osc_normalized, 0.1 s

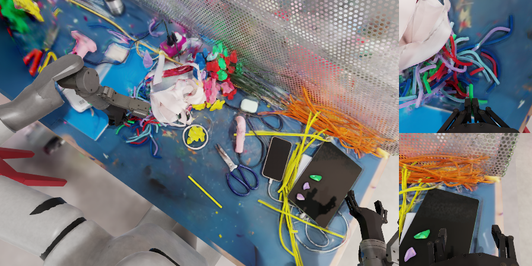R 471 -332 118, 81 21 -55, 25 -97 -1, 72. L 240 403 71, 1 -19 -98, -90 -42 7, 3. Camera 201 62 846, 19 14 -97, 60 -80 0

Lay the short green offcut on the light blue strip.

[0.000, 0.000, 0.000, 0.000, 0.000, 0.000, -1.00, 0.079, 0.151, -0.022, 0.024, -0.013, 0.157, 1.00]
